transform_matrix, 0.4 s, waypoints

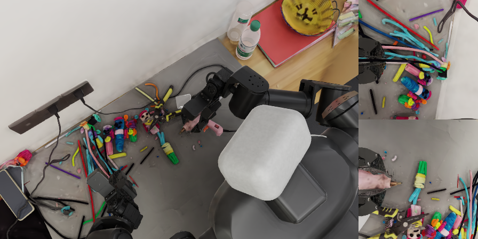R 300 -19 57, -5 49 -87, 100 10 0, 31. L 325 278 66, 54 -9 -83, 2 -99 12, 4. Camera 139 155 1285, 16 -13 -98, -63 -78 0
right matrix: -0.083 0.995 -0.052 0.300 0.865 0.098 0.492 -0.019 0.494 -0.004 -0.869 0.057; gripper: 0.031
left matrix: 0.838 0.022 0.545 0.325 0.084 -0.993 -0.089 0.278 0.539 0.120 -0.834 0.066; gripper: 0.004

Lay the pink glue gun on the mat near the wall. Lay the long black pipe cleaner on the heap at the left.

right matrix: -0.067 0.997 -0.037 0.301 0.865 0.076 0.495 -0.019 0.497 0.001 -0.868 0.062; gripper: 0.000
left matrix: 0.845 -0.007 0.534 0.322 0.058 -0.993 -0.104 0.281 0.531 0.119 -0.839 0.072; gripper: 0.000
